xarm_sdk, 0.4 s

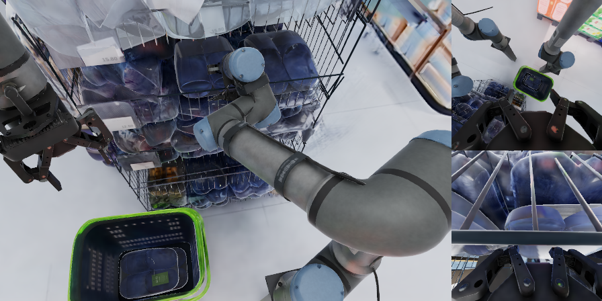R 678 -226 981, 73 1 -69, 0 100 0, 61. L 250 121 1181, -24 -11 -97, -40 92 0, 83. Camera -26 -76 1634, 51 -11 -85, -20 -98 0
right.set_servo_cartesian([677.7, -225.9, 981.0, 179.6, 46.7, 179.9])
right.set_gripper_position(588)
left.set_servo_cartesian([250.2, 120.6, 1180.6, -179.8, -15.2, -156.4])
left.set_gripper_position(807)

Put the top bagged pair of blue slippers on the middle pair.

right.set_servo_cartesian([677.7, -225.9, 981.0, 179.7, 46.7, 180.0])
right.set_gripper_position(804)
left.set_servo_cartesian([250.3, 120.5, 1180.6, -179.8, -15.2, -156.4])
left.set_gripper_position(804)
